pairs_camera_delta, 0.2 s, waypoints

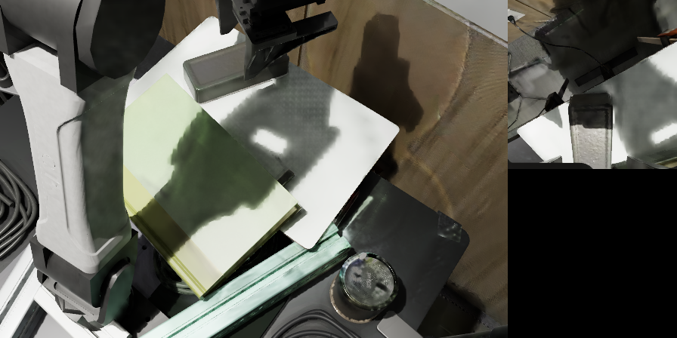R -20 -143 623, -2 48 88, 39 81 -44, 74. Camera 586, 1 -46 -89

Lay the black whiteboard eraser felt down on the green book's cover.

position x=+1 y=+3 z=+13 rotation rx=+0.8 ry=-0.2 rz=-0.6
